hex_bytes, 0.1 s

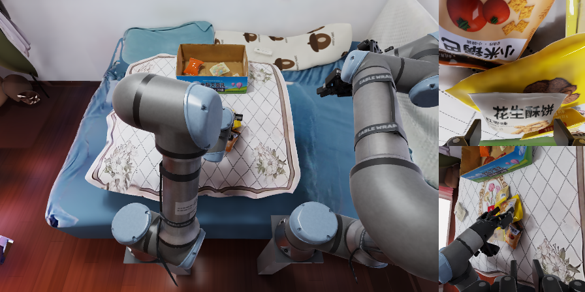R 321 602 579, -65 73 23, 75 66 1, 20. L 13 879 712, 6 76 65, -99 -4 14, 77. Camera 931, -2 85 53, 100 2 0

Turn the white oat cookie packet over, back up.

800800800800800800C458078008088008008001E6
